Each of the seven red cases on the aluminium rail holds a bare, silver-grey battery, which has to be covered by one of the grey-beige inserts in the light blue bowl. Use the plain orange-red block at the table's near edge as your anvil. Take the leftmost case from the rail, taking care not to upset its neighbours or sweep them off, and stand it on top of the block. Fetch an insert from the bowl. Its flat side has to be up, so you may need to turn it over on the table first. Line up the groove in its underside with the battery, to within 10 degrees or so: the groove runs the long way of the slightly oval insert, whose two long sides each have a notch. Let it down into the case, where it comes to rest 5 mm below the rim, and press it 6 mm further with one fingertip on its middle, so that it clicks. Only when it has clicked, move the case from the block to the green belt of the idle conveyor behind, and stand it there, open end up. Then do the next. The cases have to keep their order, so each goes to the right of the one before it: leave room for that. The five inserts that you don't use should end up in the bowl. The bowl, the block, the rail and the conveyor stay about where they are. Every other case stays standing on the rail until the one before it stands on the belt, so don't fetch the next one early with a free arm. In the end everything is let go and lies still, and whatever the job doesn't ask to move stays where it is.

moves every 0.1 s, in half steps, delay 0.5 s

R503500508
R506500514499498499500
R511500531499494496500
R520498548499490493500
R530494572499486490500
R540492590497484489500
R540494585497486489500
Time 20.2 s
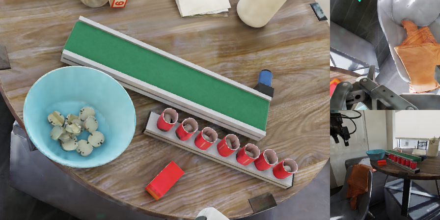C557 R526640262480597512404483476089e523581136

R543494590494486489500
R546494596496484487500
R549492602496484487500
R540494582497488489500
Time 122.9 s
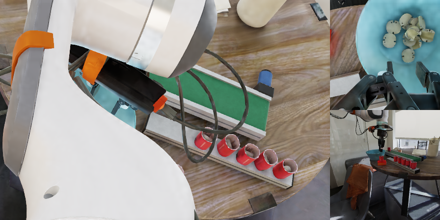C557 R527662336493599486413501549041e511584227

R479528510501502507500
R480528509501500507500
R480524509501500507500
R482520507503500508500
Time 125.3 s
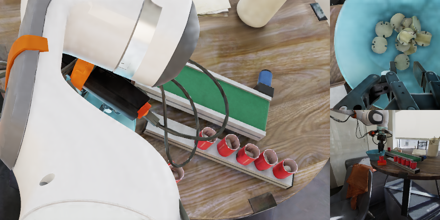C557 R523669337489598486413498549033e511586229

hold
hold
hold
R499506499
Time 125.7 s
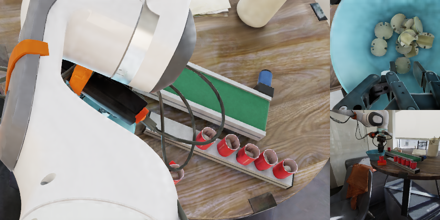C557 R523672337488598486413497549033e511586229

R497510497
R499516496
R499512496
R500508497
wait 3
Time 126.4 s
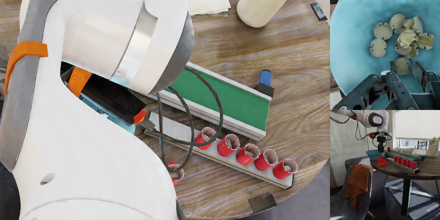C557 R522673337488598486413497549033e510586229

hold
R499498499500500500467
R499498499500500500467
R499498499500500500469
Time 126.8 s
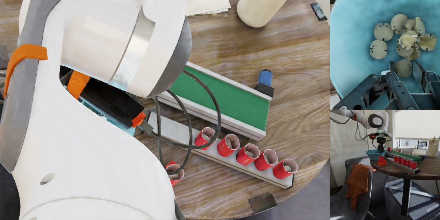C557 R522674337488598486413497549033e510586229

R499498499500500500478
R499498499500500500478
R499498499500500500478
hold
hold
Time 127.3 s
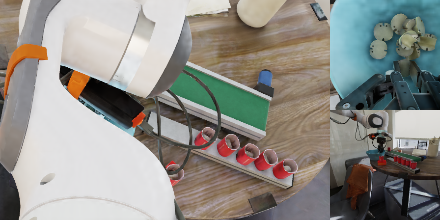C557 R522674337488598486413497549022e510586229

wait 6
R501492501
R501484501
R503468503
R504454501
R510444499499506499490
R517440494499512496490
R528442486499524493490
R537446480499534490490
R547448470499542487490
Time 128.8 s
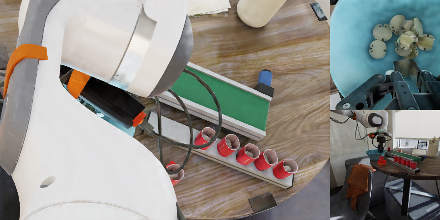C557 R522672337488598487413496549022e511585227

R554452460497548486490
R559458449499550484490
R562462443499552484490
R565468440501552484490
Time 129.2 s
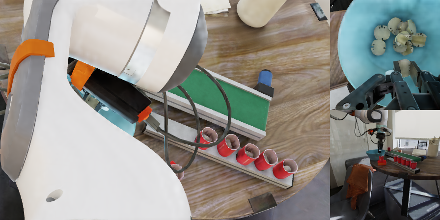C557 R524663336487599490417494556022e512582224

R566472442503552486490
R568478440504552487490
R568480440506552489490
R565486443506552489490
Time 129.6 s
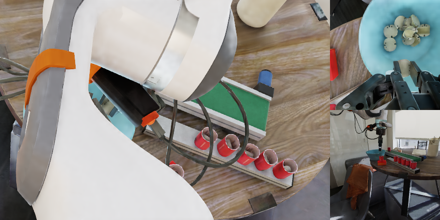C557 R531656331489599493432498574022e513579218

R561488445506550489490
R555494450506546489490
R552496453506542489490
R546500459506534491490
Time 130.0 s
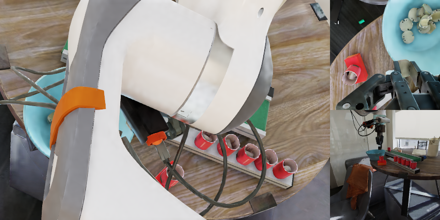C557 R540652324492600497453498588022e516574209

R545502463504530493490
R544506467504524493490
R541508473501520493490
R534508480501514493490
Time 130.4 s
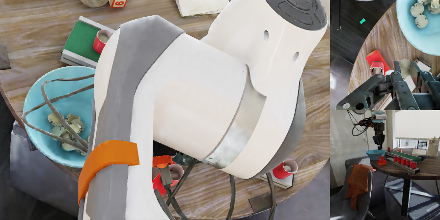C557 R548651317495600502475497597022e518572200

R530510487500510492490
R527510490500508492490
R525510491499508493490
R525510494499506493490
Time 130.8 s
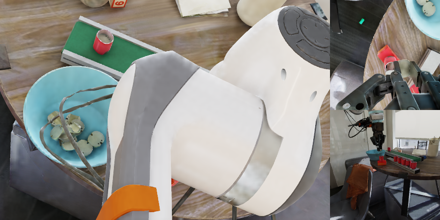C557 R553652312495600505486495599022e520570195

R524510496499506493490
R521510498500504492490
R520510500500504492490
R520504500499504493490
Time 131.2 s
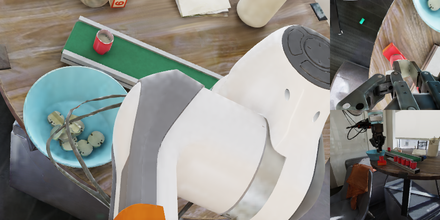C557 R554654310496600505489495599022e520570193

R520500500499504493490
R521496501500504494490
R520496503500504494490
R520496503500504494490
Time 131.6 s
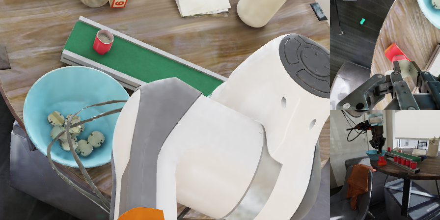C557 R554656310496600505489494599022e521570193

R520496503500504494490
R518496501499504493490
R513496501500502494490
R508496503
R503496503
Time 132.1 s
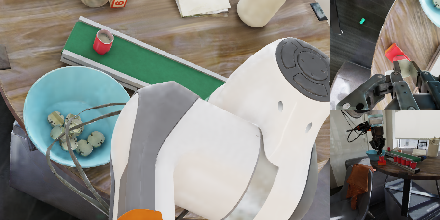C557 R555657309496600505489494599022e521570193

R501496501
hold
hold
hold
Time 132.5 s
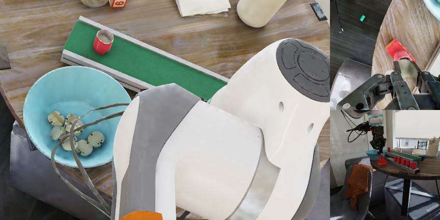C557 R557657309498600505491495599022e521570192

hold
hold
hold
hold
R497506503499504501490
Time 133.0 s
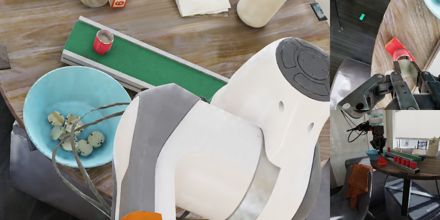C557 R557656310499600505491494599022e521570193

R499510507499506501490
R497510508499506501490
R497510508
R497510508
R497510508
R499510507
R497508508
R497504508
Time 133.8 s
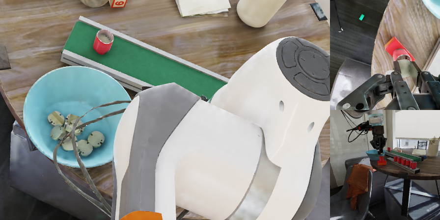C557 R557656310499600506493494600022e521570193

R497502506
R497500506
hold
hold
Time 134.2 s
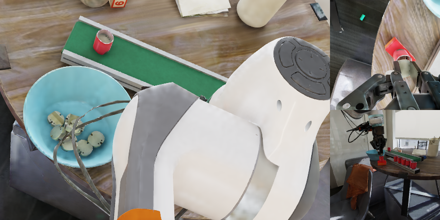C557 R557658310499600505493495600022e520570193

hold
hold
hold
R500504497
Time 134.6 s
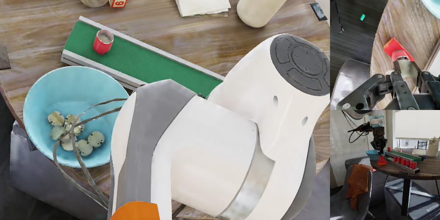C557 R557658311499600505494495600022e520570194

R500506497
R500506497
R500506497
R499506496
R499506496
R499504496
R499504496
R499504496
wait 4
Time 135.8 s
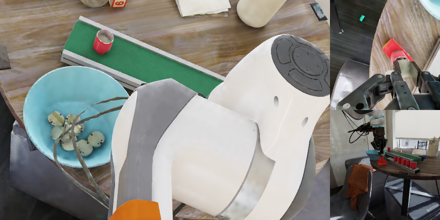C557 R557658311499600505494495600022e520570195

R500496497
hold
hold
hold
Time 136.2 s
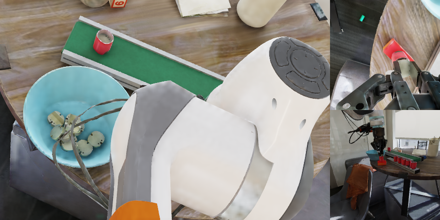C557 R557659311499600505494495600022e520570194

hold
R496500499
R493502499
R493502499
R493502499
R494502500
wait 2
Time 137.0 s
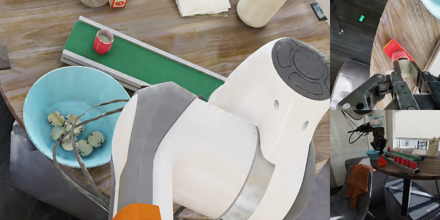C557 R557658310498600505494495600022e520570194

R499504501
R501508501
R501508501
R501508501
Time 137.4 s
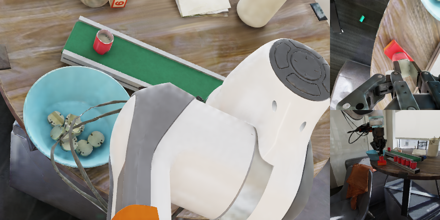C557 R556659310498600505493495600022e520570194

R500508500
R500508500
R500506500
R500506500
R500506500
R500506500
R500508500
R501510499
R501510499
R501510499
R501508499
R501508499
R501508499
R501508499
R501508499
R501508499
R501502499
R500494500
R500494500
R500494500
R501494499
R500494500
R501494499
R501494499
R501494499
R501494499
R501494499
R501494499
R500494500
R501496501
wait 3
R503494500
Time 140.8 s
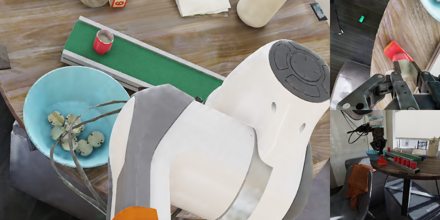C557 R556659310498600505494495600022e520570194

R504488501
R504490501
R504492501
R504498501
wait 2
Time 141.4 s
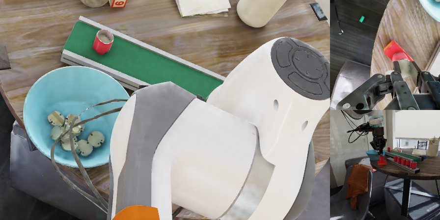C557 R556658310498600505494495600022e520570194

hold
hold
hold
hold
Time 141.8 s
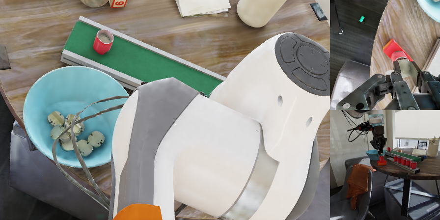C557 R556657310498600505494495600022e520570194

R504506501
R504512501500498497490
R504512501
R503510503
R501506504
R501504504
R501504504
R501504504
R501504504
R501504504
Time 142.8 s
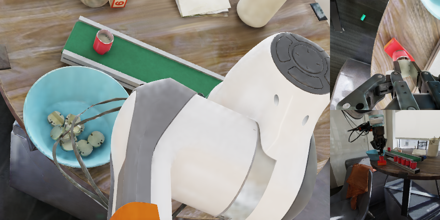C557 R557657310499600504493496600022e520570194

R500504503
hold
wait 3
R497502497
R497504497
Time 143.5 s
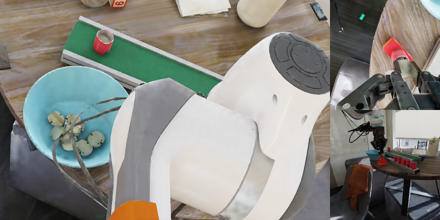C557 R557658311500600505493495600022e520570194

R497504497
hold
hold
hold
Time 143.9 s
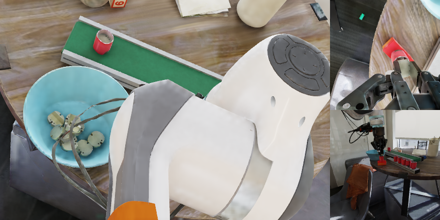C557 R557658311500600505493495600022e520570195

hold
hold
hold
hold
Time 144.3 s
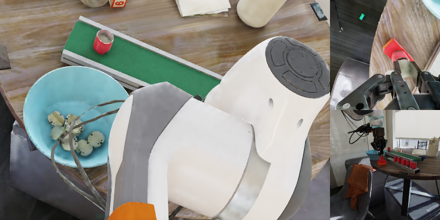C557 R557659311500600505493495600022e520570194

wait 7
R497500500
R494502500
R494502500
hold
hold
hold
hold
R500502500
R503506500
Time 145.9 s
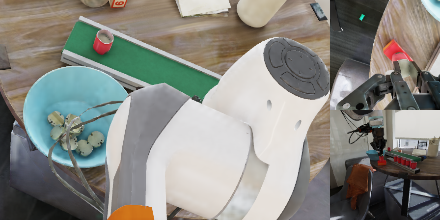C557 R556659311499600505492495600022e520570194

R503506500
R503504500
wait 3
R503502500
R503504500
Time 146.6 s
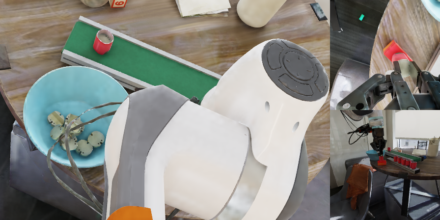C557 R556660310499600505492495600022e520570194

R503504500
hold
hold
hold
R501502501499502501519
R501502501499502501519
R501500501499502501519
R499500501499500501511
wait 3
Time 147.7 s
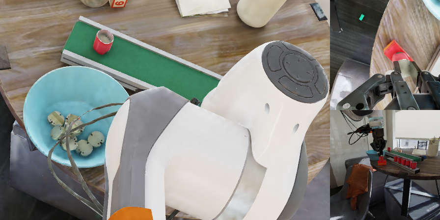C557 R556660310499600505493495600030e520570194

hold
hold
hold
R497498503
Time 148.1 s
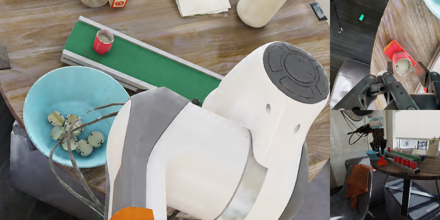C557 R556660310499600505493495600041e520570194

R497498503
R497492503
R499484501
R499476501
R499472501
R499476510497500500500
R499482518
R499490518496500499500
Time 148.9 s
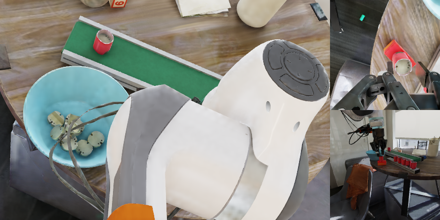C557 R556660310499600505493495600041e520570194

R500498520
R500504520494500497500
R502504518
R502504518
